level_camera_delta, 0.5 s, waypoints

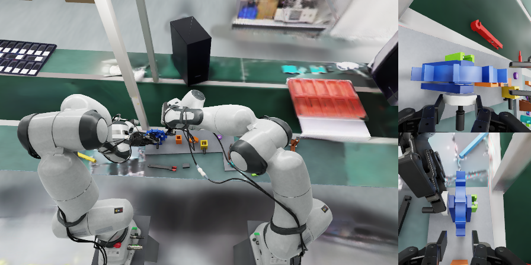R -154 1047 661, -49 87 0, -3 -2 100, 39. L -227 1096 620, 67 67 31, 70 -71 2, 46. Camera 1185, 2 85 53, 100 -2 0

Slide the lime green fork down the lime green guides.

R500500500500500500501 L500500503500500500510
